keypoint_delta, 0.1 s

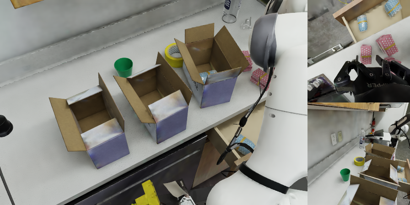R 499 801 762, 0 100 -1, -100 0 -4, 69. Camera 1060, -3 81 59, 100 4 0

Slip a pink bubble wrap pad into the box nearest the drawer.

R499529502495501505505501496
